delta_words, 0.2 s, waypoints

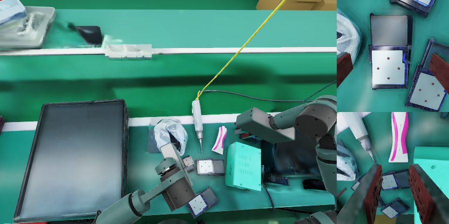R 290 586 185, -26 96 7, 91 27 -32, 22. L 74 686 79, 24 97 11, 41 0 -91, 72. Camera 759, 3 91 42, 100 -4 0

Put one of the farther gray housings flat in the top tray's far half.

R left 1 down 2 away 1 tipaway 0 L right 4 down 19 away 2 tipaway 0 open 1
